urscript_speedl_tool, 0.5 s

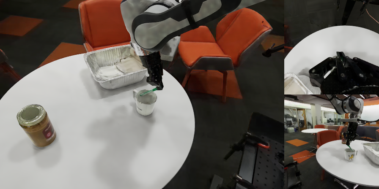R 108 494 538, 38 92 -11, -33 3 -94, 11. Camera 660, 5 71 70, 100 -7 0

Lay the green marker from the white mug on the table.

speedl(in_tool([0.014, -0.002, -0.020, 0.00, -0.13, 0.00]), a=5)
rq_move(255)
